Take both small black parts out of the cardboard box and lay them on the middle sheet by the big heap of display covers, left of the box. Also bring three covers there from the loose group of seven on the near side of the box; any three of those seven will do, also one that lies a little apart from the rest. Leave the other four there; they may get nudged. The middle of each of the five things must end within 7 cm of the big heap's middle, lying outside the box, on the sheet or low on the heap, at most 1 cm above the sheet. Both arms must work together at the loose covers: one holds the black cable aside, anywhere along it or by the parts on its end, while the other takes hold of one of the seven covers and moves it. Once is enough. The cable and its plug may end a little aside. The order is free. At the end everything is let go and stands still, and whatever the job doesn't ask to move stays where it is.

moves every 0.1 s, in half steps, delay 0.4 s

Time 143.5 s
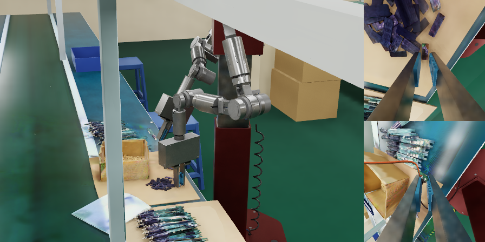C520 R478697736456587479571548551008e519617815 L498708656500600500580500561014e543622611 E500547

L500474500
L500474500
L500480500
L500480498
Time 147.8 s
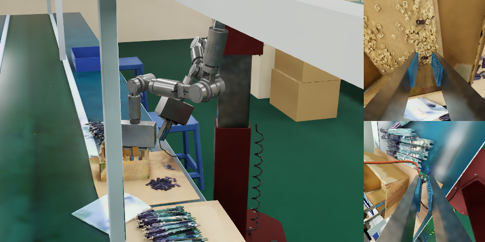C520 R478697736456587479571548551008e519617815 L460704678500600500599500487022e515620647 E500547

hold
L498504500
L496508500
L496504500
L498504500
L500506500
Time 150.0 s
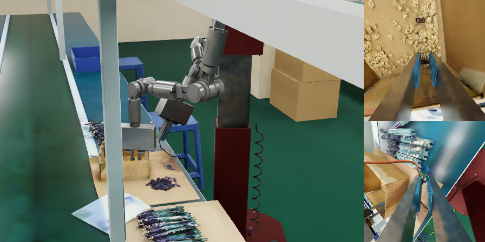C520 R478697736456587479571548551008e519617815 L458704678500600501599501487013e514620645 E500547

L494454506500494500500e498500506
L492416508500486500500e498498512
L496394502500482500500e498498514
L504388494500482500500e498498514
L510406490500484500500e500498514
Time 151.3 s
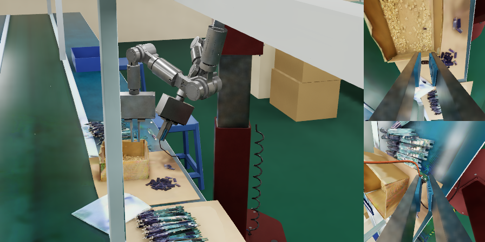C520 R478697736456587479571548551008e519617815 L459674676500600500600500503013e516620646 E500547

L563642374500456498500e604540420
L559610388498466500500e590528432
L533546449498486500500e541510471
L504508490
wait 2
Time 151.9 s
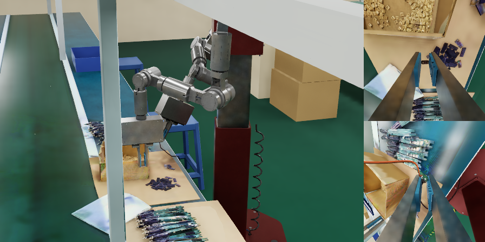C520 R478697736456587479571548551008e519617815 L469697656500600500596500529013e526624638 E500547

hold
hold
L502514500
L500526502
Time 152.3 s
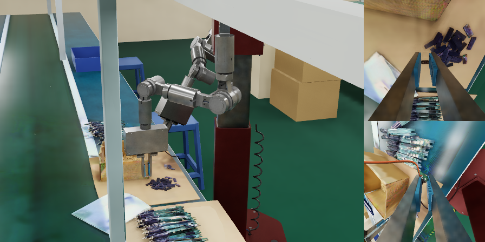C520 R478697736456587479571548551008e519617815 L470698655500600500595500530013e531625635 E500547

L500518500
L500516500
L500524502
L500520502
L500518502
L500524502
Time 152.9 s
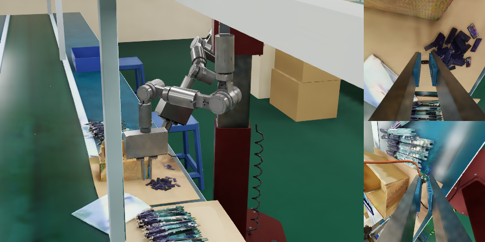C520 R478697736456587479571548551008e519617815 L470702655500600501596500530013e531625635 E500547

L500518500
L500506500500500500514
L500502500500500500510
hold
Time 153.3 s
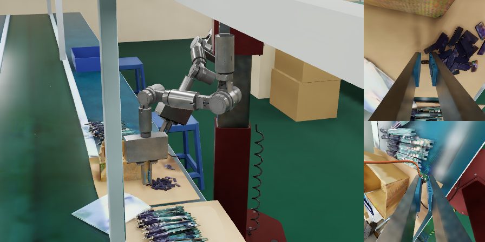C520 R478697736456587479571548551008e519617815 L470707656500600501596500530013e531625636 E500547

hold
hold
hold
hold
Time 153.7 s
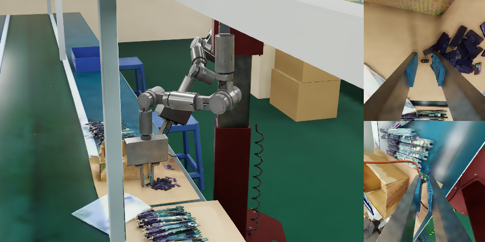C520 R478697736456587479571548551008e519617815 L470708656500600501596500530023e531625636 E500547

L500490500
L500476500
L500474500
L500478500
L500478500
L500474500
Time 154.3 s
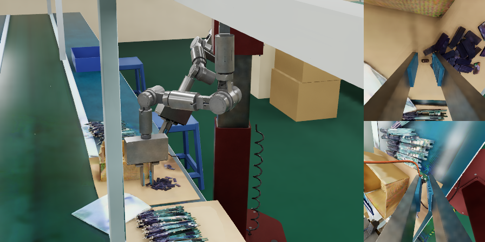C520 R478697736456587479571548551008e519617815 L470705656500600501596500530023e531625636 E500547

L500472500
L500474500
L502474500
L500474500
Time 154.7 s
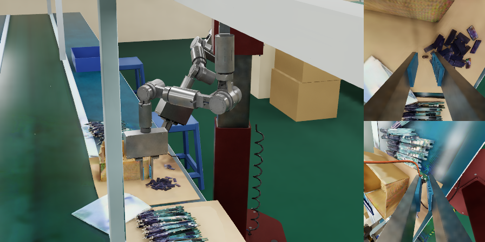C520 R478697736456587479571548551008e519617815 L470700656500600501596500530023e531625636 E500547

L500486500
L500486500
L500476500
L500474500
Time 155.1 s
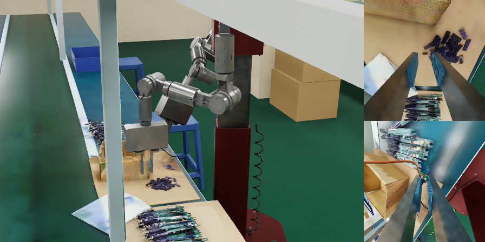C520 R478697736456587479571548551008e519617815 L470694656500600501596500530023e530625636 E500547

L500478500
L500488500
hold
hold
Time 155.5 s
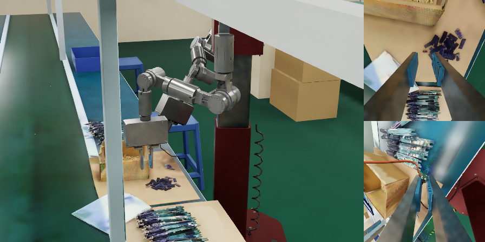C520 R478697736456587479571548551008e519617815 L470689656500600500596500530023e530625636 E500547

hold
L494502518500502500500e490498510
L481504564502508498500e467494533
L467500615504514496500e443484557
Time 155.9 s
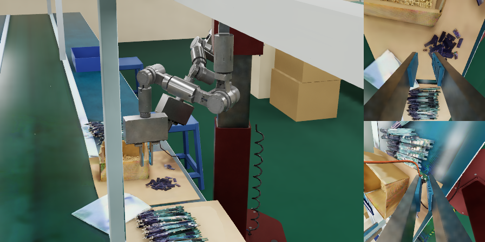C520 R478697736456587479571548551008e519617815 L470688655500600500596500530023e527625638 E500547

L459490641502518498500e430474574
L457478639500518502500e432466576
L463472615498516504500e443464565
L476478573498512504500e463474543
L491492526e486490514
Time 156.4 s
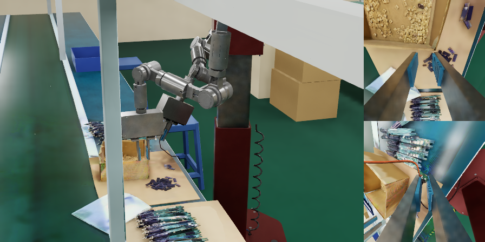C520 R478697736456587479571548551008e519617815 L464688677502600502598497521023e519622646 E500547

L498500506
hold
hold
hold
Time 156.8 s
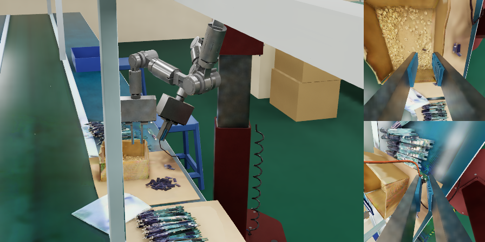C520 R478697736456587479571548551008e519617815 L458683694499600501599500512023e510616656 E500547

hold
L500514500500504500500e500502500
L496546500500516500500e500502498
L496582500500528500500e500502498
L500598494500532500500e500502496
L504588490500530500500e500502496
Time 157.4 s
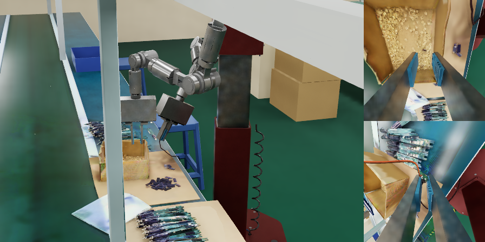C520 R478697736456587479571548551008e519617815 L459684694500600501599500511023e510616656 E500547

L506560492500520500500e500502498
L502522496500506500500e502502498
hold
hold
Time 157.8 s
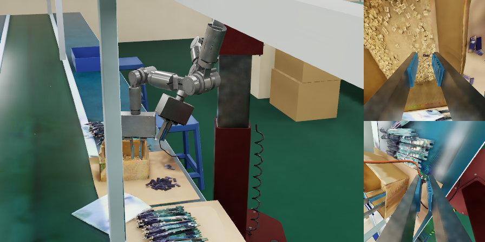C520 R478697736456587479571548551008e519617815 L459704693500600501599500487023e510616656 E500547

hold
hold
L498504500
L498508500
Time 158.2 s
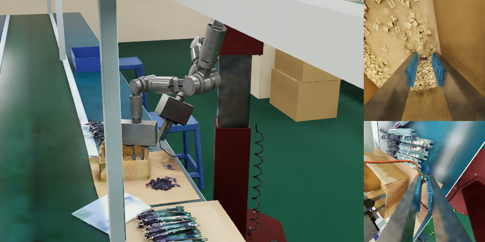C520 R478697736456587479571548551008e519617815 L459706692500600500599500485023e510616656 E500547

L498504500
L500504500
L500506500e486496482
L500506500e484496480
L498506496
L498504500500500502495
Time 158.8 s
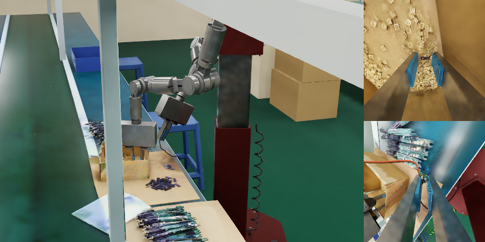C520 R478697736456587479571548551008e519617815 L459707692500600500599500485023e509616655 E500547

L500502500500500500495
L500500500500500500490
L500500500500500500490
L500502498500500500493
